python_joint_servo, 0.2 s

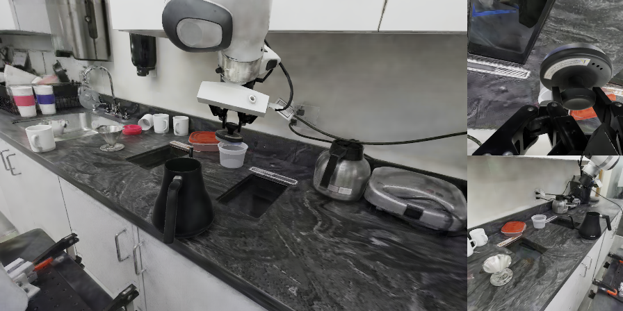R joints -2 -10 -21 -137 39 138 -75, 524 -142 221, 43 32 -84, -41 90 13, 38. Camera 16 -470 380, 79 49 -38, 55 -83 7
arm.servo_j([-0.035, -0.168, -0.372, -2.386, 0.682, 2.416, -1.303])
arm.gripper.move(0.038)

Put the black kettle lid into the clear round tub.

arm.servo_j([0.006, 0.094, -0.259, -2.208, 0.794, 2.601, -1.206])
arm.gripper.move(0.000)
